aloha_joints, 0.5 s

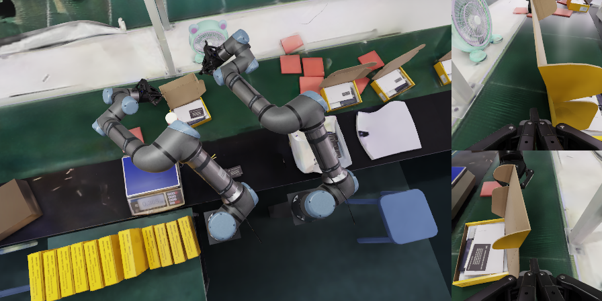R joints -67 -148 -50 -54 131 -64, 804 166 206, -4 70 -71, 100 6 0, 0. L joints -52 -143 -62 -91 45 125, 751 395 137, 18 -75 -64, -97 -23 0, 0. Camera 30 210 1485, 24 -6 -97, -21 -98 1
[-0.910, -2.500, -1.082, -1.587, 0.793, 2.175, 0.00, -1.168, -2.586, -0.874, -0.938, 2.295, -1.126, 0.00]

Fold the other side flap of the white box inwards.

[-0.910, -2.500, -1.082, -1.587, 0.793, 2.175, 0.00, -1.180, -2.665, -0.788, -0.958, 2.299, -1.140, 0.00]
